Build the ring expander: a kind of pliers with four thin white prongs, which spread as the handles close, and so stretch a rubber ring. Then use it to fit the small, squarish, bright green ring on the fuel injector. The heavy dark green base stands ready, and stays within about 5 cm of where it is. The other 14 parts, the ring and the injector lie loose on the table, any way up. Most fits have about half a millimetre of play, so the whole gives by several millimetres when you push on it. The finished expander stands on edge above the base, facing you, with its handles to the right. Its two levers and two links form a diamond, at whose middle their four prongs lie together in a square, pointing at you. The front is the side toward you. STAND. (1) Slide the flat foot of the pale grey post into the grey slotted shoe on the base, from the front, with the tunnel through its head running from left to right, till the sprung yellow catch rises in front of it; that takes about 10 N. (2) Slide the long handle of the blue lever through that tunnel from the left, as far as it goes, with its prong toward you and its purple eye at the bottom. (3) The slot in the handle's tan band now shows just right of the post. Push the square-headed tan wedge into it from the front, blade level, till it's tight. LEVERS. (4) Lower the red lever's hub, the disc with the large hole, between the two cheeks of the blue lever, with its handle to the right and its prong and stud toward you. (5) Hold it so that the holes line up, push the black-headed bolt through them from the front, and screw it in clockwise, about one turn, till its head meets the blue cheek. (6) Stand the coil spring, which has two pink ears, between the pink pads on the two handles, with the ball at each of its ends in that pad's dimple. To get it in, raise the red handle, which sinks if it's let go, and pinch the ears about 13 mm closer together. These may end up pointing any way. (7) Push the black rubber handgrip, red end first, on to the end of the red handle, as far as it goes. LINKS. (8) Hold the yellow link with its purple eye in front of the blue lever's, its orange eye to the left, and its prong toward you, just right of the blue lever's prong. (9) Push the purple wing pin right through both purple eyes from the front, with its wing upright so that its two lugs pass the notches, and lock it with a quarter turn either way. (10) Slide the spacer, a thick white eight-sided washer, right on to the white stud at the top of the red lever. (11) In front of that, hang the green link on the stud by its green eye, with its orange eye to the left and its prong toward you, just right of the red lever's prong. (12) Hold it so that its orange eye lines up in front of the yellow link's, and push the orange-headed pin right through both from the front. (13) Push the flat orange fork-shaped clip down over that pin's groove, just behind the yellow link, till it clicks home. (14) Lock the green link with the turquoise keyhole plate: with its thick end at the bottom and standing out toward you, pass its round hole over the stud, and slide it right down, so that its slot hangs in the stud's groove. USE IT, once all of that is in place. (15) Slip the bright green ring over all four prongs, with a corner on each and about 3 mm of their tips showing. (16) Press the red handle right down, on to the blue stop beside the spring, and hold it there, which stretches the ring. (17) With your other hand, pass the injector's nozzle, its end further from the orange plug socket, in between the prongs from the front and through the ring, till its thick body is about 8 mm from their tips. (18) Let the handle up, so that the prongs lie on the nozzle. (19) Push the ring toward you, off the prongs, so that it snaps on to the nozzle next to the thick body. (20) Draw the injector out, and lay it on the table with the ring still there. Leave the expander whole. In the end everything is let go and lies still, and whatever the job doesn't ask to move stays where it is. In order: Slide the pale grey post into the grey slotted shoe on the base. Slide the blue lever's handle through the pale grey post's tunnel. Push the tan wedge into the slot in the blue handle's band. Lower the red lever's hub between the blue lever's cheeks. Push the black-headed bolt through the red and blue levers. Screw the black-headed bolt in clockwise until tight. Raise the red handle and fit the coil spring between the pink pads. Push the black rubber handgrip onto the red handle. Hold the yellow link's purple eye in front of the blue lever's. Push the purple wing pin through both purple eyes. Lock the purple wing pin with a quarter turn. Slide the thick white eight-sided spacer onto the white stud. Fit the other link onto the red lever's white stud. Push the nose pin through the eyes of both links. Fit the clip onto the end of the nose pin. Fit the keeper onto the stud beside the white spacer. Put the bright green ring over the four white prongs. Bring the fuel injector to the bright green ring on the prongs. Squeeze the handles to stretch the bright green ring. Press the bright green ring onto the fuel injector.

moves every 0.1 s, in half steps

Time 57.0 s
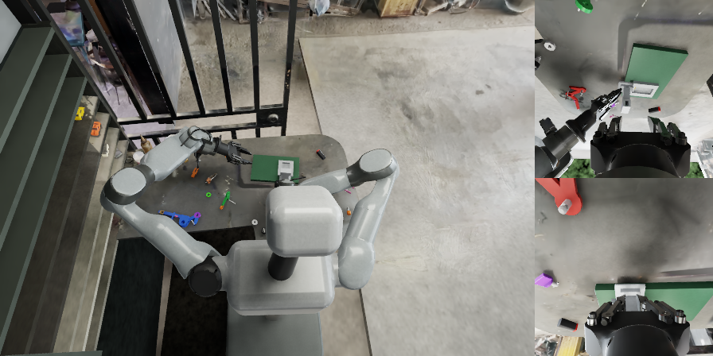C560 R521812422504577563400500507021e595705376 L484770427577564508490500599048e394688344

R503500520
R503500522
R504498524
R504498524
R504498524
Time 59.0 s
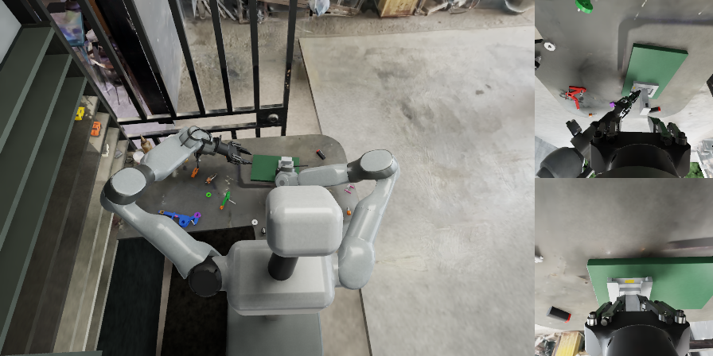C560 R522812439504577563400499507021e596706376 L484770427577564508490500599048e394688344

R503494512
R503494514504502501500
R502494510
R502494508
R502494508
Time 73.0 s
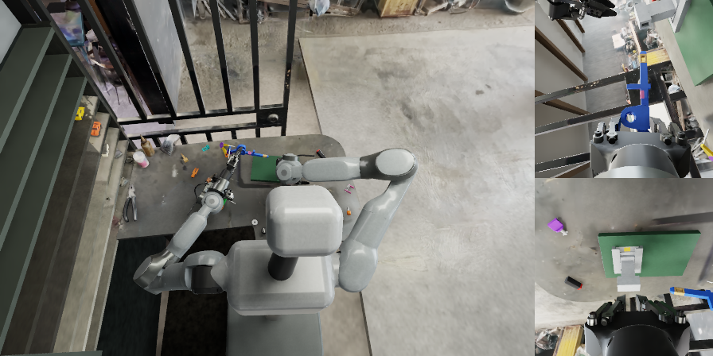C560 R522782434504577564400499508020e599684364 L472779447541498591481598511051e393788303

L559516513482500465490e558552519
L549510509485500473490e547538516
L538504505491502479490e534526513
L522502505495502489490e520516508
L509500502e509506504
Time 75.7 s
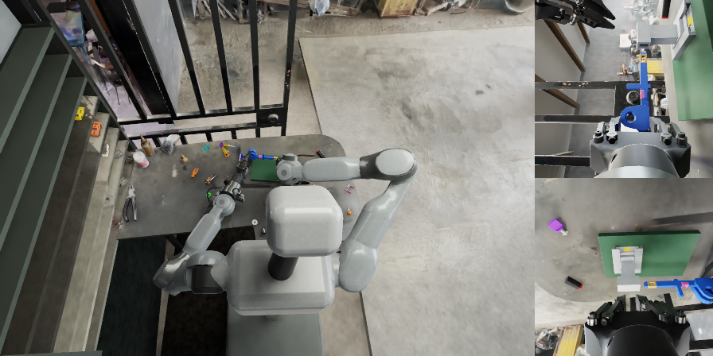C560 R522782434504577564400499508020e599684364 L481791448542499591500600501051e406799303

hold
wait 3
L500500498
L501502494500500498490
L509500494
L516500496
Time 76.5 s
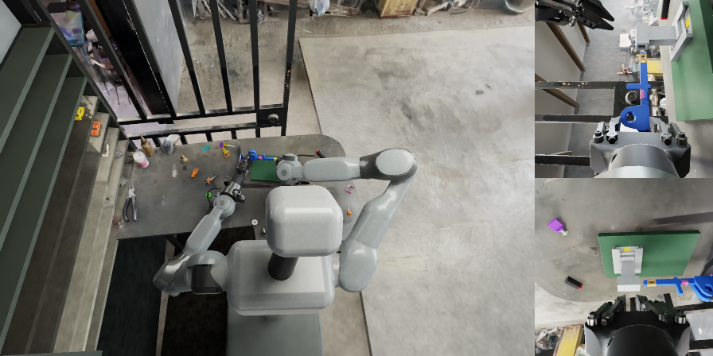C560 R522782434504577564400499508020e599684364 L482792448542500591500600500051e406799302

L522498497
L522498499
L522496499
L522496499
L524498498
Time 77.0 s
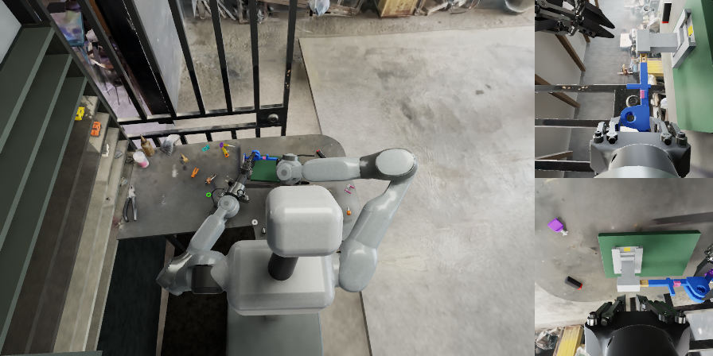C560 R522782434504577564400499508020e599684364 L487792447541499591501600501051e409800304

L526500498
L524500498
L522500497
L516500498
L518500498
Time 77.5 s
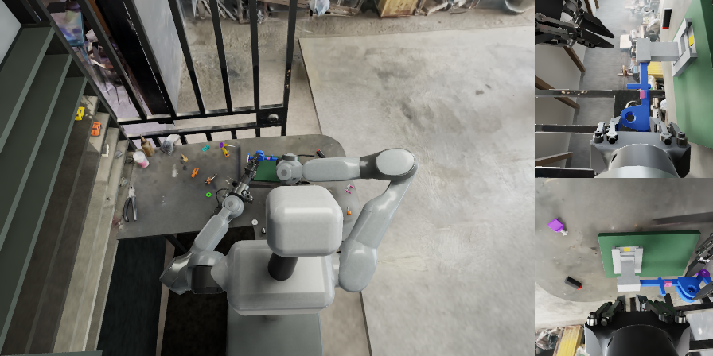C560 R522782434504577564400499508020e599684364 L491792447542499591501600501051e412802305

L522500499
L524500498
L520500499
L518500498
L516500498
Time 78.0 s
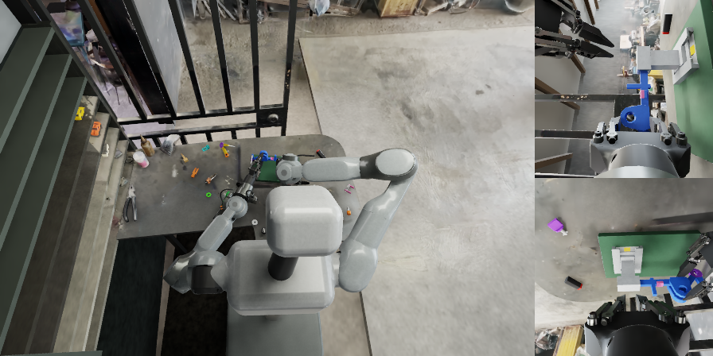C560 R522782434504577564400499508020e599684364 L496792446542499591501600500051e414803306

L516500500
L516500500
L514502499
L510502500
L510500500
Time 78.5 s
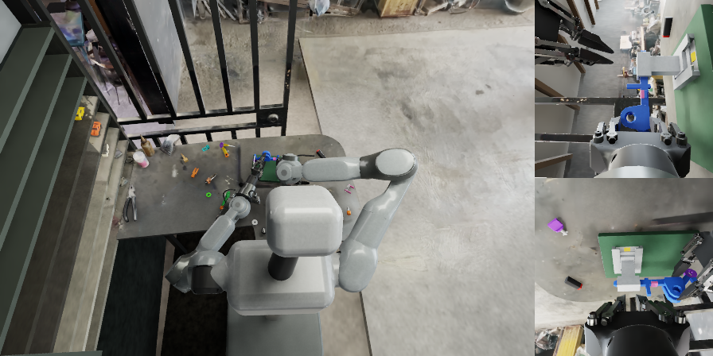C560 R522782434504577564400499508020e599684364 L499792446542499591501600501051e416804307

L513500501
L513500501
L510500500
L510500500
L510500500
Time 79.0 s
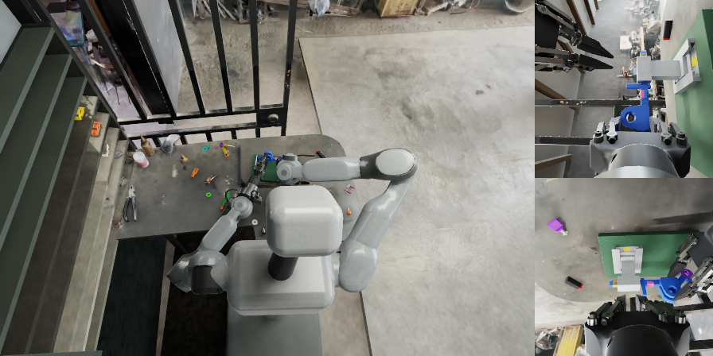C560 R522782434504577564400499508020e599684364 L501792446542499591501600500051e417804308

L510500500
L510502498498502500490
L512502497
L510500498
L508502498
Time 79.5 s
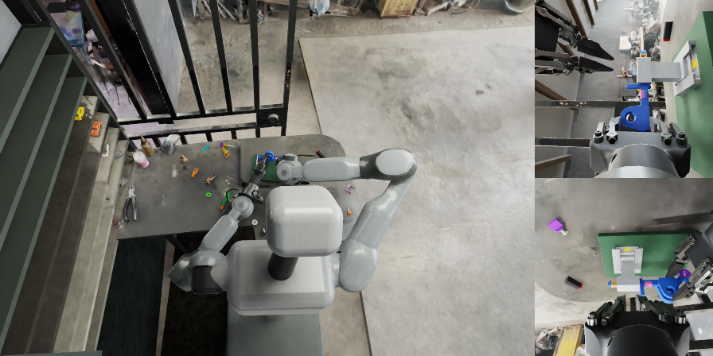C560 R522782434504577564400499508020e599684364 L502791446542500591501600500051e418805308

L508502498
L508502498
L508502498
L508502498
L507502496
L507502496
L504500499
L500500500
L500500500500500500514
L502500500500500500512
L502500500500500500510
hold
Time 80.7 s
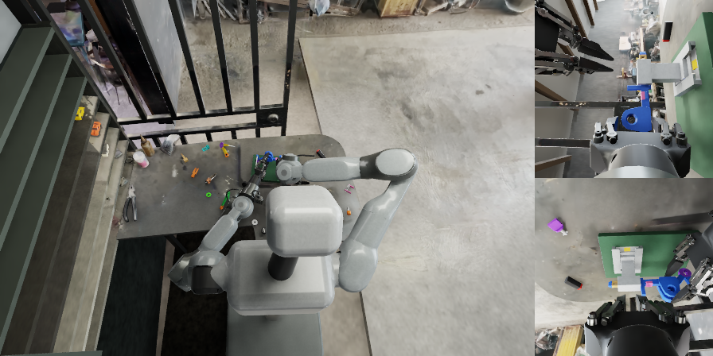C560 R522782434504577564400499508020e599684364 L502791446542500591501600500062e417805308

hold
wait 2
L495500489
L489500478
L485504473
L487504478
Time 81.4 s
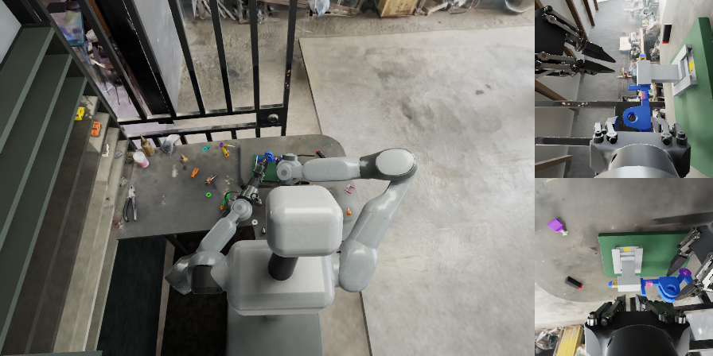C560 R522782434504577564400499508020e599684364 L501791442542500591501600500062e415804305

L489502478
L486502475
L485502473
L485502473
L486502477
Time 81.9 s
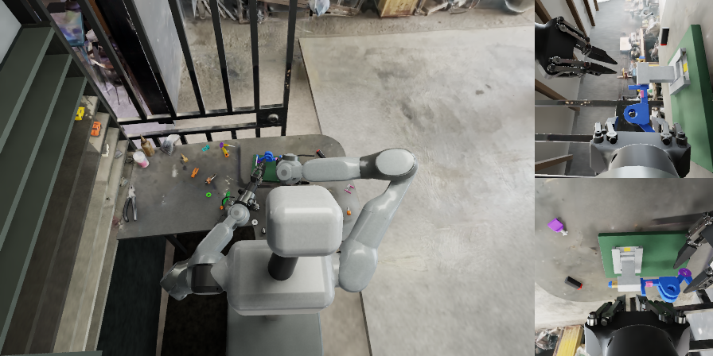C560 R522782434504577564400499508020e599684364 L498791436542499591501600500062e412802299

L486500477
L486494475
L486492475
L488492476
L490468482
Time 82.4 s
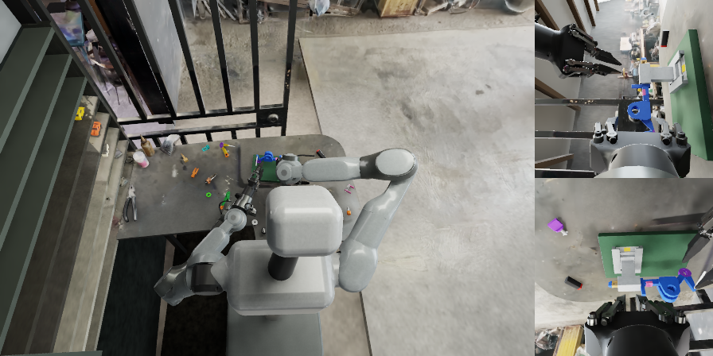C560 R522782434504577564400499508020e599684364 L495789431542499591501600500062e408800295

L492442485
L494406491
L497390497
L498378499
L500378498
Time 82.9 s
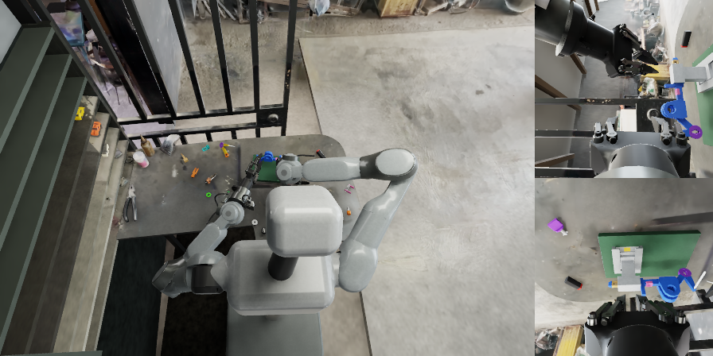C560 R522782434504577564400499508020e599684364 L494766429542501591500600499062e406798302

L500390498
L500400500
L500444500
L500476500e510506508
Le509508496
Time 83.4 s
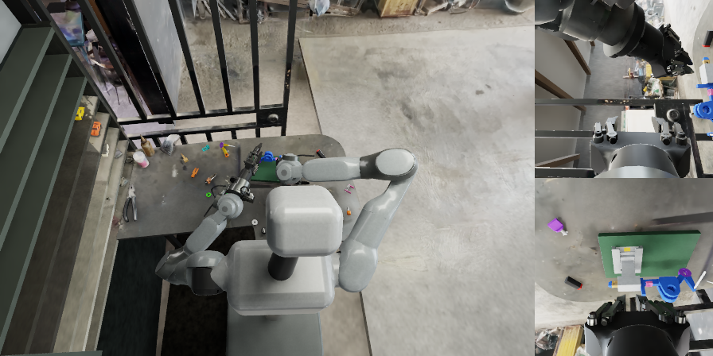C560 R522782434504577564400499508020e599684364 L494749429542499591501600501062e407798312

L498504500
L496504501
L498504500
L498504500
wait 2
L502522508496502509500e491492506
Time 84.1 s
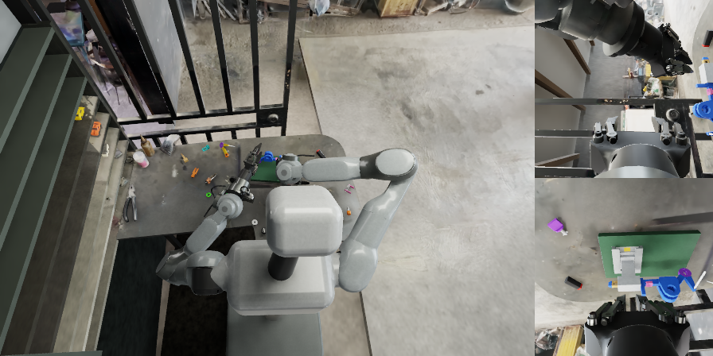C560 R522782434504577564400499508020e599684364 L494751429542501591499600500062e406796313

L496580528485508530500e467470524
L468648555470510556500e436438542
L400692573456504576500e417408550
L316692574450496586500e412388543
L239656561450486584500e414380526
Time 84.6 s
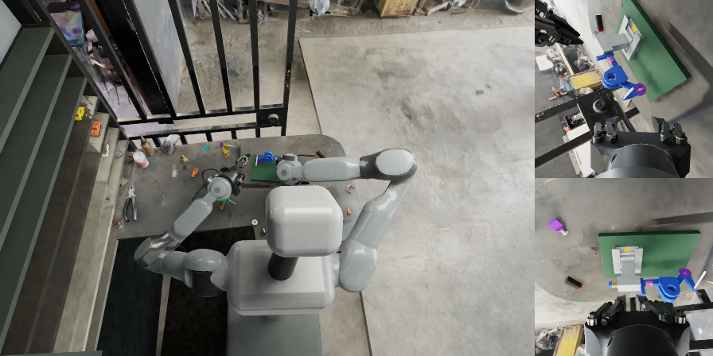C560 R522782434504577564400499508020e599684364 L469792441530555578444576468062e390778321

L205606538453478573500e428388509
L234554513464476556500e446408496
L323518500479482534500e468442493
L430504500493492512500e489478498
L488502501
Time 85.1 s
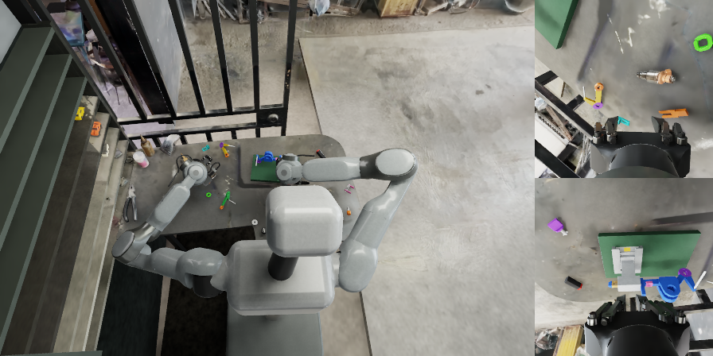C560 R522782434504577564400499508020e599684364 L423803443496576565429543445062e380761321

hold
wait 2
L493506506496500501500e502500508
L475520516487502507500e508498525
L451532528479502515500e514496544
L429536537474502519500e520490559
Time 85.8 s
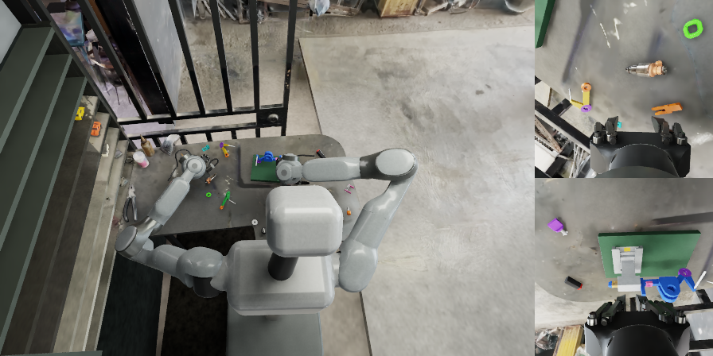C560 R522782434504577564400499508020e599684364 L417808446492583556424531442062e382760327

L415530540470504521500e524482566
L408518538469504524500e524474568
L413502533472504523500e525470564
L426492526478502520500e520472551
L450492516486500511500e514482532
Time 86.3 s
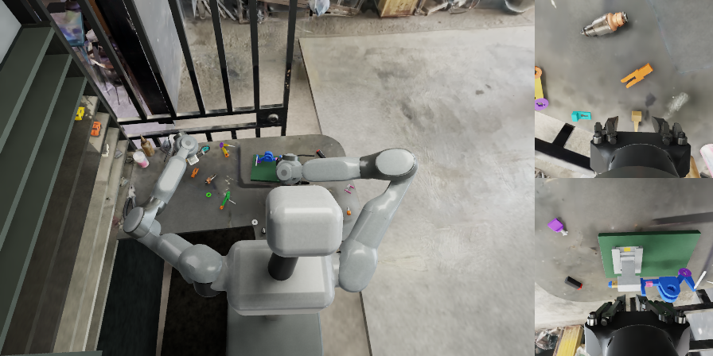C560 R522782434504577564400499508020e599684364 L397811454478591535419502442062e387755342

L481496508495500505500e505492513
L496500501
hold
hold
hold
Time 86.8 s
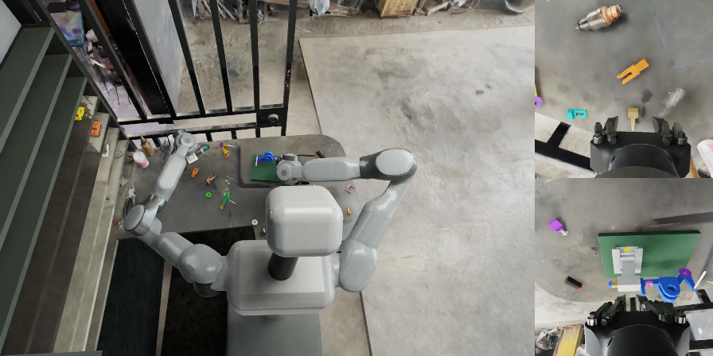C560 R522782434504577564400499508020e599684364 L395811454476591534419500442062e388754343

L499508506502500500473
L496520511502500501473
L494530510502500501482
L495526503500502502495e492476502
L493524504e491470504
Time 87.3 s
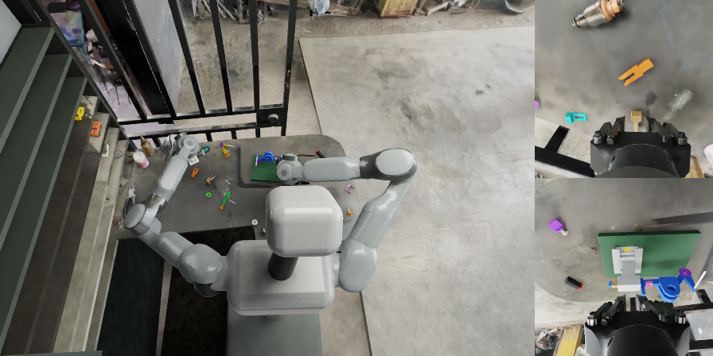C560 R522782434504577564400499508020e599684364 L395816456476590536418501443036e387753343

L486522509
L488526509500498502500
L495518505
L497518503e499488502
L495518505e497484505
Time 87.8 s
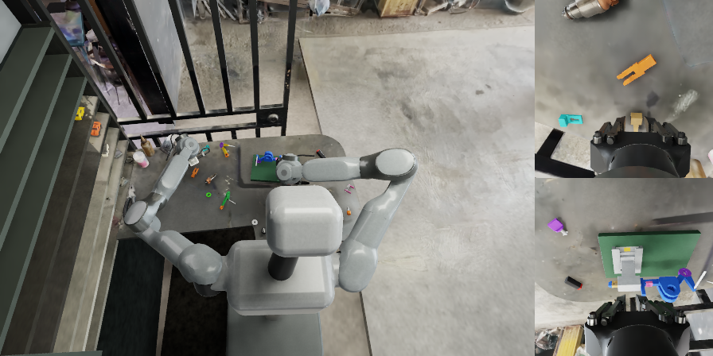C560 R522782434504577564400499508020e599684364 L394820458475590536418500442035e388751345

L493508504
L494502501
L498502500500500500465
L500502500502500500465
L500500500502500500477
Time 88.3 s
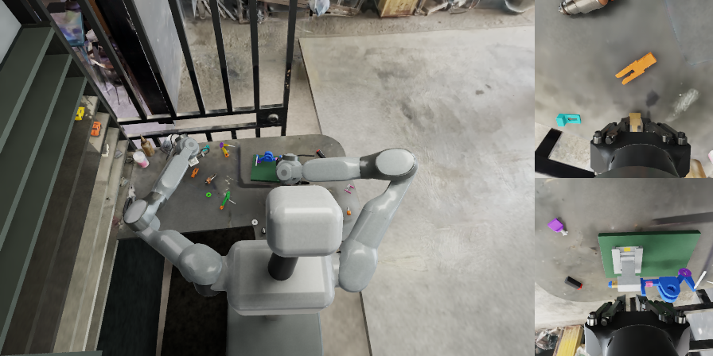C560 R522782434504577564400499508020e599684364 L393821458475590536418500442020e387750345

L500502498500500500481
L500502498500500500481
L500502500500500500481
L500470500
L500440500
L499408506
L501398506
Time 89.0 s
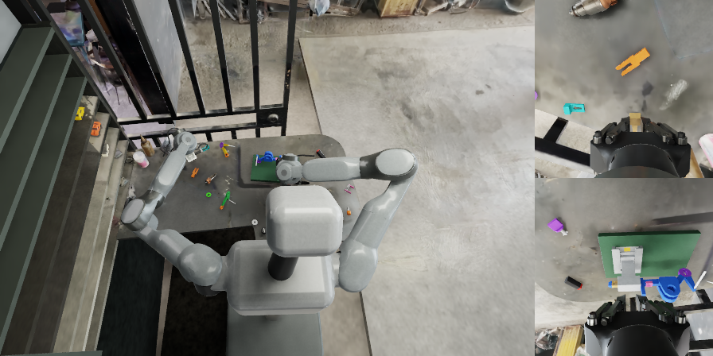C560 R522782434504577564400499508020e599684364 L393809458474590535418500442020e386746345

L501394504e489442505
L501396504e491434504
L495396503
L499400502
L501418504
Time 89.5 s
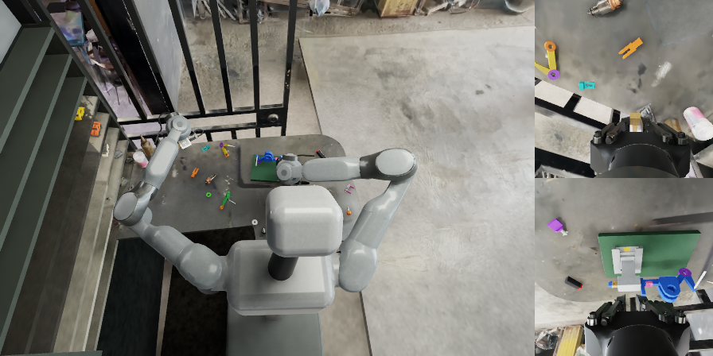C560 R522782434504577564400499508020e599684364 L393784458474590536418500442020e385734346

L501434506e499448502
L499468502e498458499
L492486502
L496502499
hold
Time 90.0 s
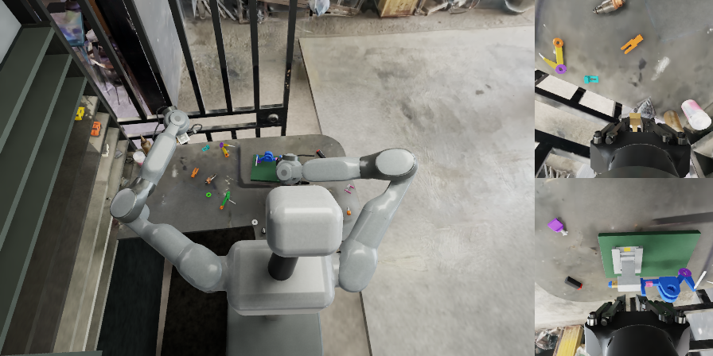C560 R522782434504577564400499508020e599684364 L393778458474590536418500442020e385728347

hold
R501500504e501498498
R501496514502496501500e506496492
R503492530505490505500e515490484
R509488545506488507500e523486476
R519484553506488507500e526484471
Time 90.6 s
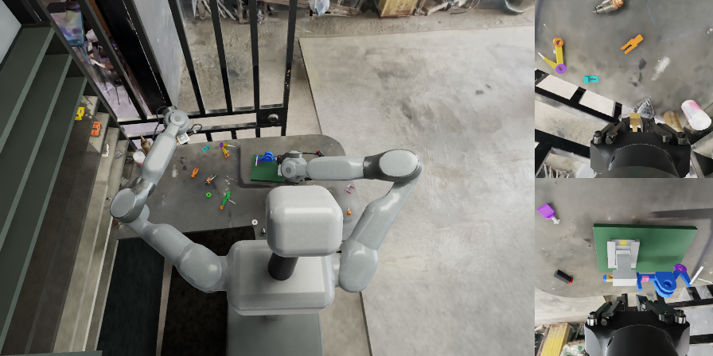C560 R521781439495575566400495498020e602682361 L393779458475590536418500442020e385728347

R523480554504484509500e531482466
R528480551502482510500e536480459
R540480546502482510500e537482456
R543484535501482512500e539482454
R551486523497482513500e540486450
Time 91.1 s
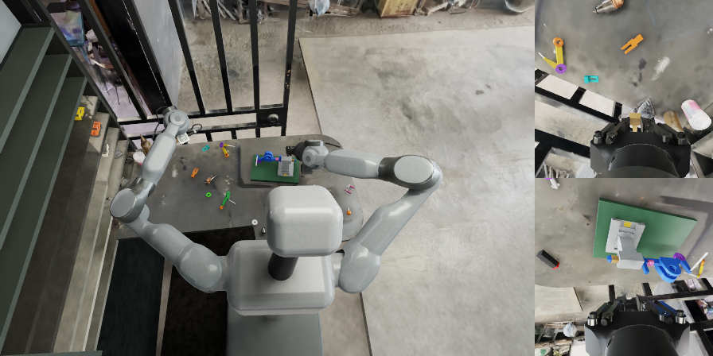C560 R525778448474573563404485477020e610677351 L393779458475590536418500442020e385728347

R554486510493482514500e540488450
R558486501492484516500e540490450
R559488488490488517500e536494451
R557490480488490517500e535496455
R550488476488490517500e529498458
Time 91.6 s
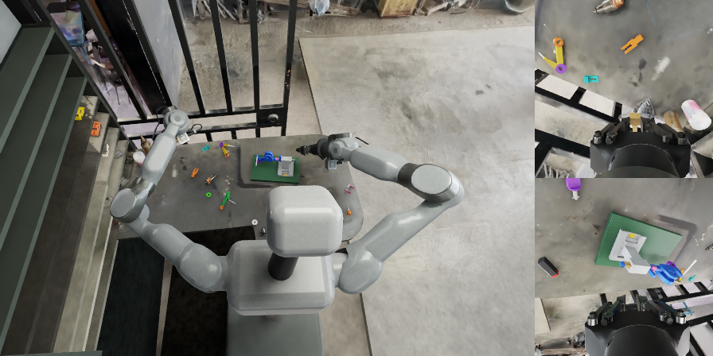C560 R534777444455574550411469466020e618675341 L393778458475590536418500442020e385728347

R546488477489492515500e526500463
R538488479491496512500e522502470
R529490483494498510500e517502477
R521494491497498505500e511502485
R512498499e505502495
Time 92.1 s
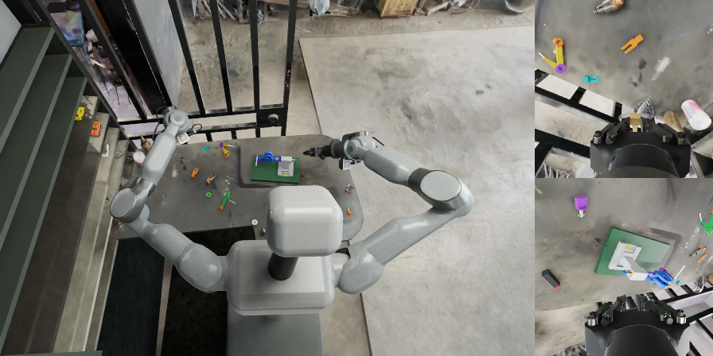C560 R542775438445573541417458463020e622676335 L393778458475590536418500442020e385728347

R505498503
hold
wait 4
R503496503500498502500e504504501
R506492509500492508500e507512504
R514488515499488515500e512522509
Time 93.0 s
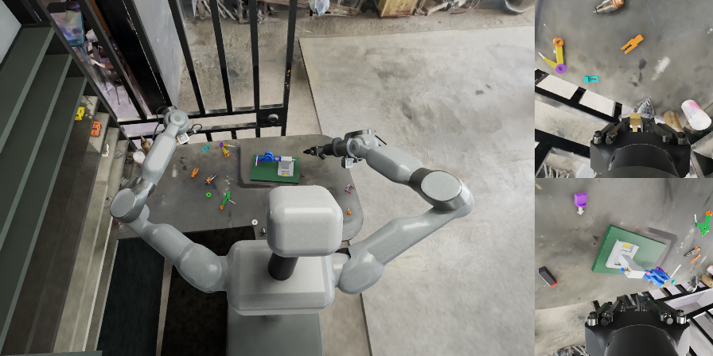C560 R542773438440570539421454459020e623677335 L393778458475590536418500442020e385728347

R528492516498486517500e515528513
R539496509497486515500e515530513
R542500503494488512500e514526509
R529502501496494507500e510518506
R515504505e505508503
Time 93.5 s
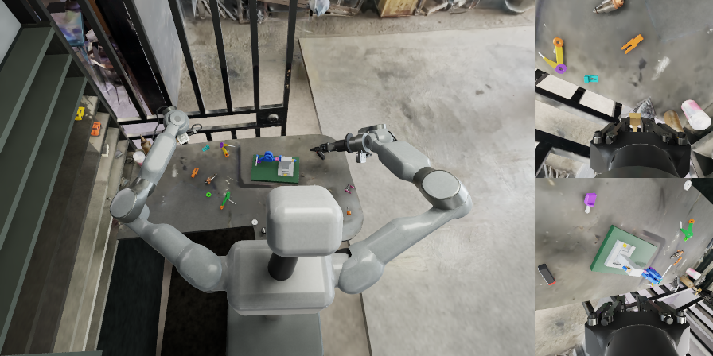C560 R549771440429564530430446453020e626683337 L393778458475590536418500442020e385728347

hold
hold
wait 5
L528494504502504500490e503494503
L598484508504514499490e512480516
L689474501507528496490e523462528
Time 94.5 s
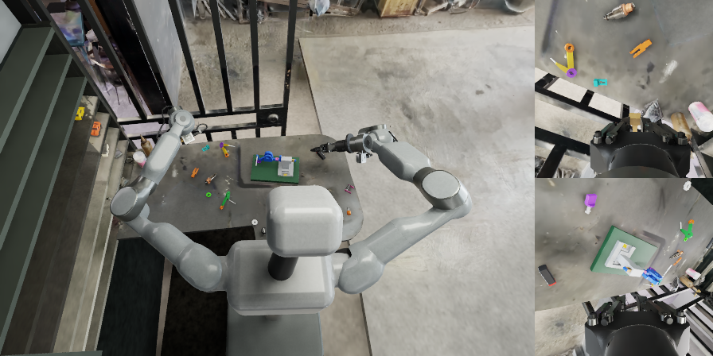C560 R549772439429564530431445453020e626683337 L405777459478589539416503446020e386725348

L755476475507538496490e531446536
L762488435502540500490e537434536
L739508399499540502490e541430534
L690522382496534507490e538432524
L627530386494526508490e533442517
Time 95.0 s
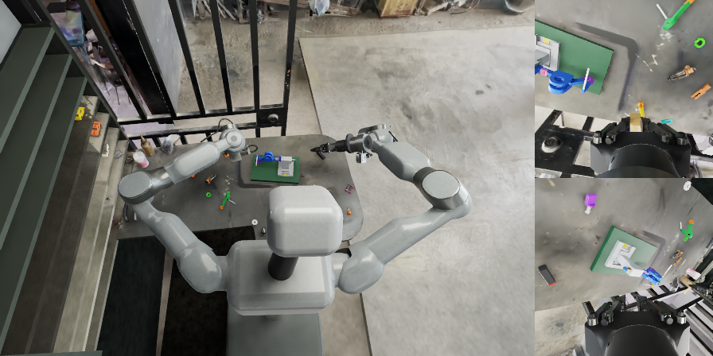C560 R549772439429564530431445453020e626683337 L462777439491589544404504473020e395710356

L570522422496518507490e520462508
L523510468497508505490e507486503
L506502490
hold
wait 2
L514502497
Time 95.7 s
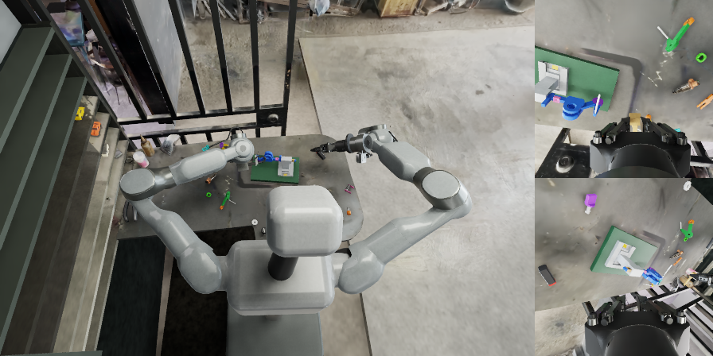C560 R549772439429564530431445453020e626683337 L468779432491590543402501478020e397706357

L525504494502504500490
L531508491e520468506
L530510489500504500490e524458505
L527504492500506502490
L527506492
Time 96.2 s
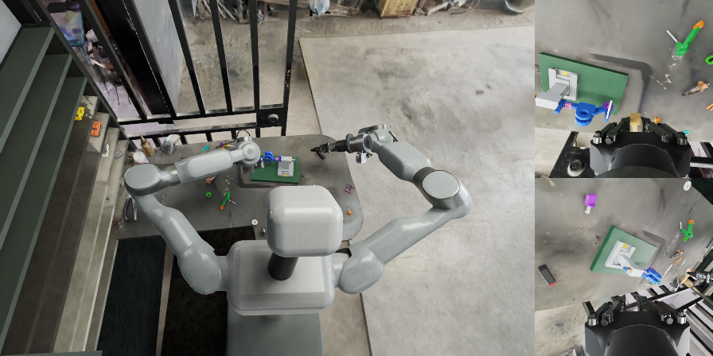C560 R549772439429564530431445453020e626683337 L475780430493590544402502481020e402700359

L517506494
L519508493500504500490e519468502
L525508492500506500490e525462502
L525506492
L527508492500504500490
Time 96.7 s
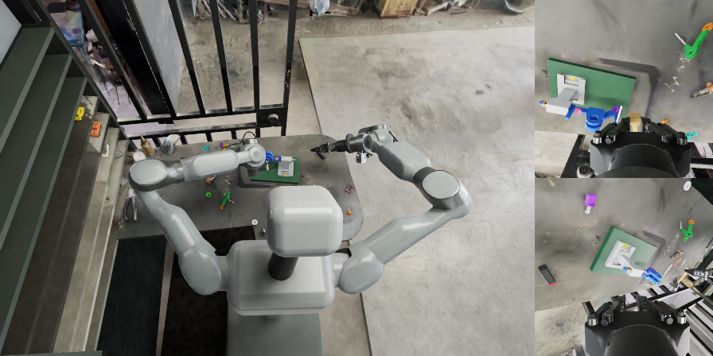C560 R549772439429564530431445453020e626683337 L481781429494589544401502484019e406695360

L529508491
L531510491500506500490e527480508
L531510491500506500490e529476508
L523506493
L527506492500504502490
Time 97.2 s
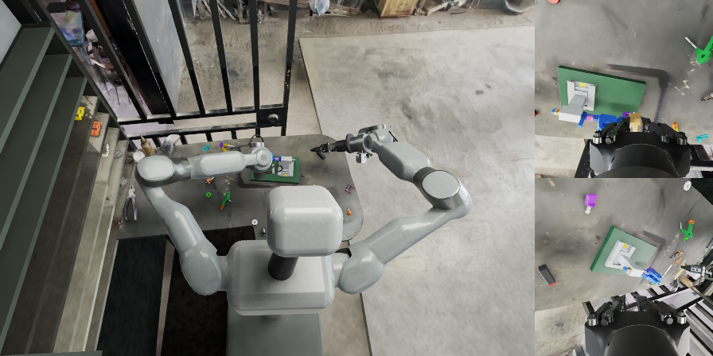C560 R549772439429564530431445453020e626683337 L488783427496589545401502488019e412692363

L529508493
L529510493500506500490
L527510494
L529508493500504500490e527486508
L531508493500504500490e529484508
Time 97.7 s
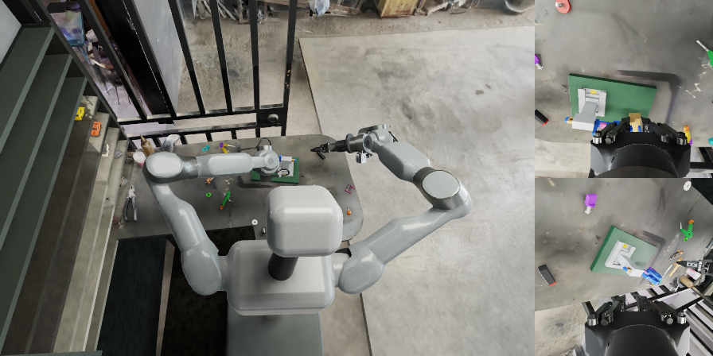C560 R549772439429564530431445453020e626683337 L495785425498589545400502492019e417691365

L526506496500504502490
L526508496500504500490
L528510496500504500490
L530510495500504500490
L532510495502504500490
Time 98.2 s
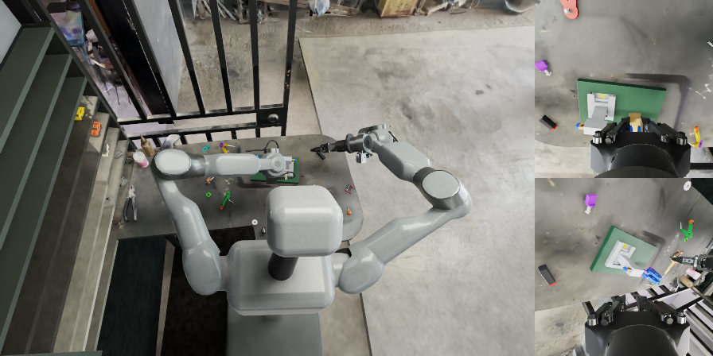C560 R549772439429564530431445453020e626683337 L502787424498589545400501495019e423690368

L530510497502504500490
L530510495500506500490
L530508497
L530510497500504500490
L530510495500504500490
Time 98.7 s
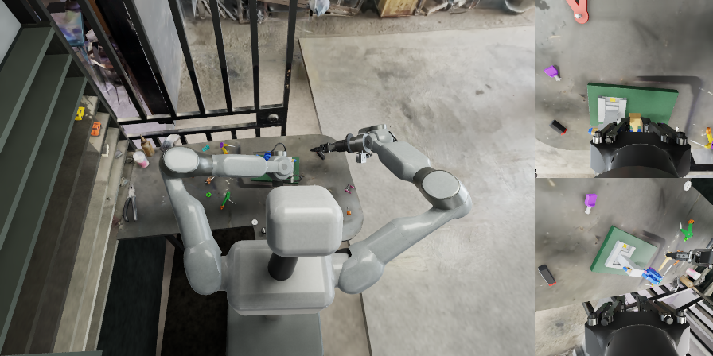C560 R549772439429564530431445453020e626683337 L509789423500589546400501499019e429691371

L528510498502504500490
L531510499501506498490
L531512499
L529512499500504500490
L529512499e518526516
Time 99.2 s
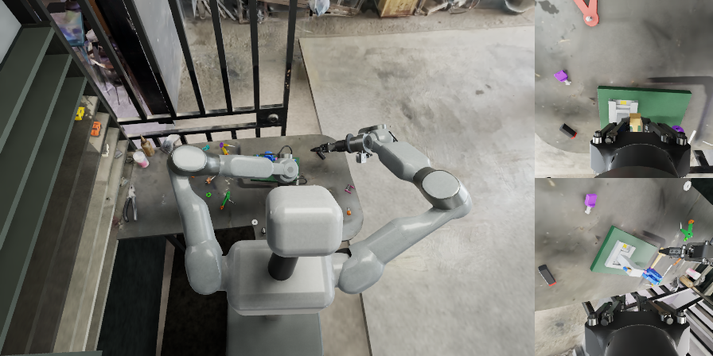C560 R549772439429564530431445453020e626683337 L516791423502589546400501502019e434693373

L529512499500504500490e514528515
L526512498
L523508501500504500490
L519508502
L517510502502504500490
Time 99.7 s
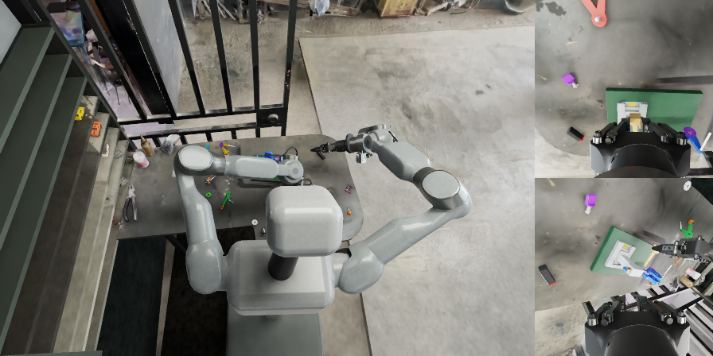C560 R549772439429564530431445453020e626683337 L521793423503589546400501505019e437696375

L517510502e506522509
L513510501e504526509
L515510501
L513506503500502500490
L511506502
